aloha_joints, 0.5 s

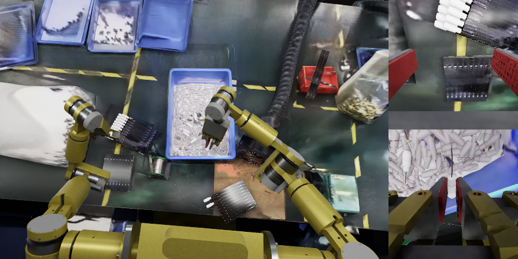R joints -31 114 -148 50 53 -102 -94, 426 -30 106, -24 9 -97, -39 -92 1, 10. L joints -122 -84 109 -116 -25 143 -33, 413 421 131, 1 0 -100, -2 -100 0, 83. Camera 79 30 1268, 34 1 -94, 8 -100 2
[-2.137, -1.472, 1.907, -2.030, -0.440, 2.494, -0.580, 1.00, -0.548, 1.991, -2.577, 0.873, 0.919, -1.787, -1.645, 0.12]

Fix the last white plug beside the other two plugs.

[-2.137, -1.472, 1.907, -2.030, -0.440, 2.494, -0.580, 1.00, -0.712, 1.874, -2.668, 1.486, 0.976, -1.931, -1.006, 0.09]
